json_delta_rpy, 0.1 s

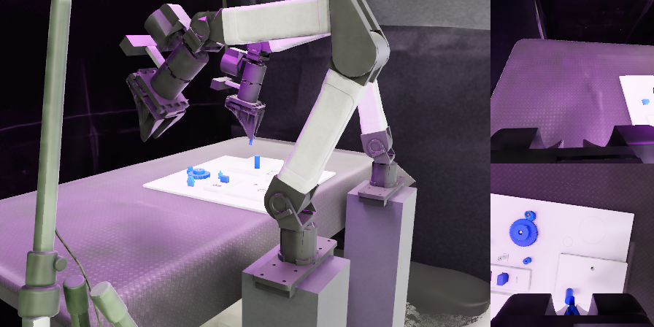R 366 -204 114, 27 5 -96, 14 -99 -1, 10. L 311 266 199, 75 -1 -67, 0 -100 1, 28. Camera -328 951 382, 51 -82 -25, -85 -53 0

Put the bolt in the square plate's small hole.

{"right": {"position": {"x": -9.2, "y": 11.2, "z": -0.5}, "rotation": {"roll": 0.4, "pitch": -1.3, "yaw": 2.2}, "grip": 0.00}, "left": {"grip": 0.37}}
